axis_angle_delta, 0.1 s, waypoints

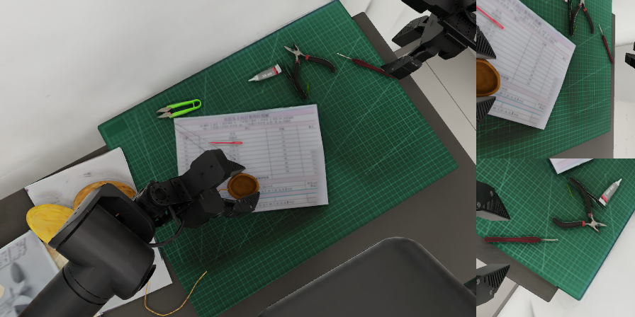R 379 -426 79, 28 20 -94, 59 -81 0, 60. L 301 -43 60, 0 -64 -77, -100 0 0, 50. Camera 166 48 909, 21 -12 -97, -49 -87 0

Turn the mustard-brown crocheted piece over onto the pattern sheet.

right position: 0.7 0.8 -2.6; rotation: -0.91 0.35 0.22 0.3; gripper: 4.5
left position: 0.0 -0.1 -1.7; rotation: -0.07 0.55 -0.83 0.3; gripper: 0.7
